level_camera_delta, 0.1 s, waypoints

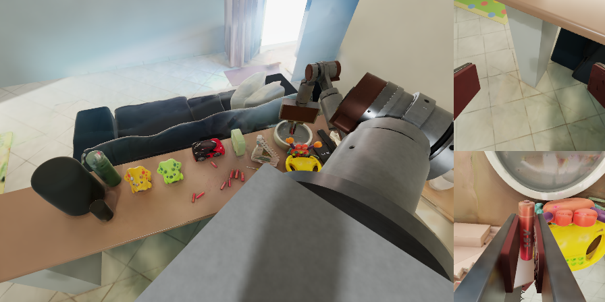R 307 728 705, 1 100 0, 98 -1 -20, 9. L -692 806 -23, -56 68 48, 65 0 76, 84. Base. Head -49 52. Camera 882, 0 78 62, 100 0 0

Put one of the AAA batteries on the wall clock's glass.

R516504523501502500491 L500500501500500500500 B500500500 E501500
